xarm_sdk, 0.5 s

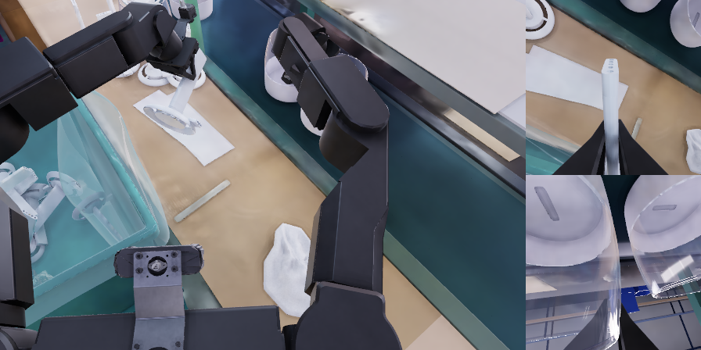R 713 -314 180, 48 -40 -78, 76 63 15, 8. L 598 8 235, 25 -32 -91, -48 -86 17, 10. Camera -88 -90 778, 59 -6 -80, -7 -100 3
right.set_servo_cartesian([713.2, -314.3, 180.0, 169.4, 37.5, 123.1])
right.set_gripper_position(68)
left.set_servo_cartesian([597.9, 8.0, 234.6, 169.6, -21.9, -25.4])
left.set_gripper_position(86)

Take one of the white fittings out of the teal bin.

right.set_servo_cartesian([711.3, -321.9, 154.1, 170.6, 37.7, 122.6])
right.set_gripper_position(0)
left.set_servo_cartesian([616.7, -28.5, 249.9, 168.1, -22.8, -22.7])
left.set_gripper_position(0)
